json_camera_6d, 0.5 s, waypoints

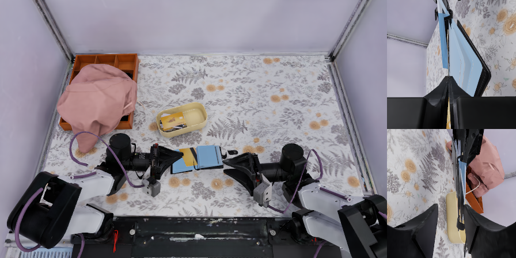R 104 119 883, -99 9 5, -10 -84 -54, 33. L -44 85 911, 99 6 9, -10 82 56, 0. Camera 964, -2 -50 -87
{"right": {"position": [0.104, 0.119, 0.883], "rotation": [0.013, 0.542, -0.840, -0.103, -0.835, -0.540], "gripper": 0.033}, "left": {"position": [-0.044, 0.085, 0.911], "rotation": [0.040, 0.564, -0.825, -0.104, 0.823, 0.558], "gripper": 0.000}}

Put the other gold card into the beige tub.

{"right": {"position": [0.087, 0.110, 0.873], "rotation": [0.110, 0.567, -0.816, -0.091, -0.812, -0.577], "gripper": 0.034}, "left": {"position": [-0.045, 0.085, 0.912], "rotation": [0.040, 0.566, -0.824, -0.104, 0.822, 0.559], "gripper": 0.000}}
